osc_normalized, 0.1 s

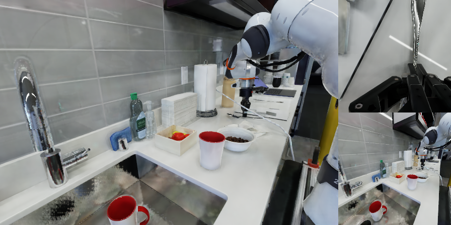R 402 -569 16, -12 18 -98, -52 82 22, 7. Camera 100 446 372, 64 -70 -32, -74 -67 -4

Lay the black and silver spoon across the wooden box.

[0.000, -0.051, 0.068, 0.000, 0.000, 0.000, 1.00]
